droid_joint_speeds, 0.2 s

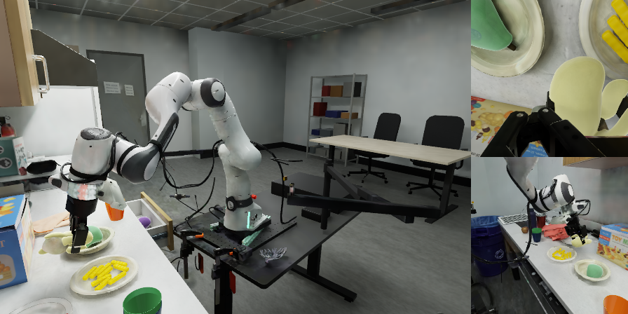R joints -15 23 19 -106 -35 132 36, 675 -24 295, 17 -29 -94, 21 94 -25, 64. Camera 869 803 707, -71 -67 -22, -69 73 0

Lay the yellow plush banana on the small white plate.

[0.08, 0.28, 0.10, 0.37, -0.03, -0.06, -0.53, 0.73]
